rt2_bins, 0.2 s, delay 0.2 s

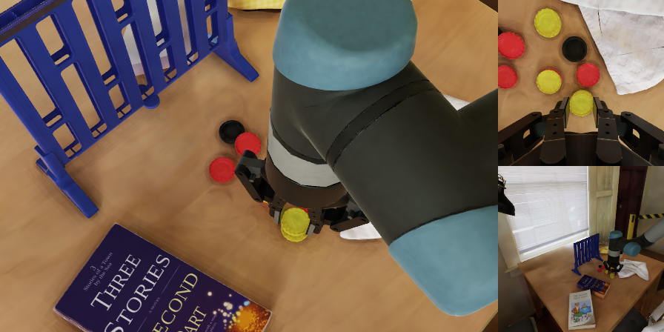R 530 54 35, 0 0 -100, -88 -48 0, 29. Camera 414 219 536, 35 -29 -89, -63 -77 1

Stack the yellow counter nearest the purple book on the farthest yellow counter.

0 128 128 128 128 128 128 255
